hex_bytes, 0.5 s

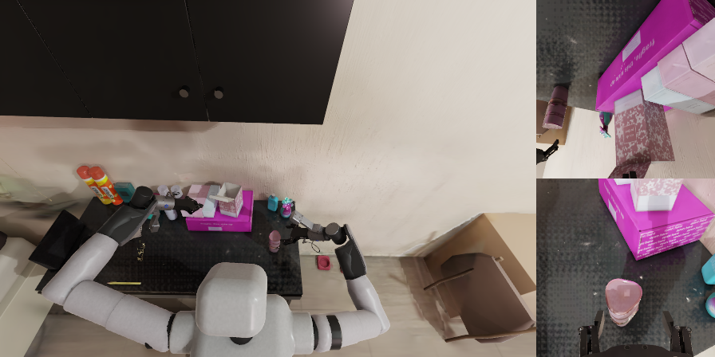R 115 990 526, -70 64 31, 40 -1 92, 70. L -277 874 597, 66 64 38, -52 2 86, 0. Camera 1167, 2 75 66, 100 -3 0

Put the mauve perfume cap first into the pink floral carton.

8217BC84A87D7B17C400081677184F84E7B3874FFF
